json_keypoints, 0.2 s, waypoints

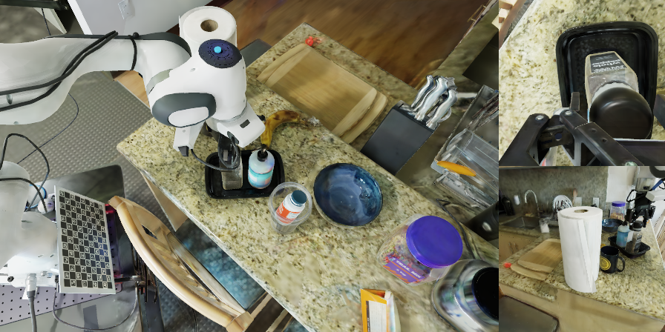R 540 27 147, 0 0 -100, 30 96 0, 72. Camera 460 -380 887, 15 44 -89, 96 -27 2
{"arm": {"points": [540.2, 27.6, 267.4, 526.1, -16.9, 147.6, 553.4, 71.2, 147.2]}}

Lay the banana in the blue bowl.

{"arm": {"points": [541.6, 34.0, 317.6, 528.0, -9.5, 197.3, 553.8, 79.1, 197.8]}}
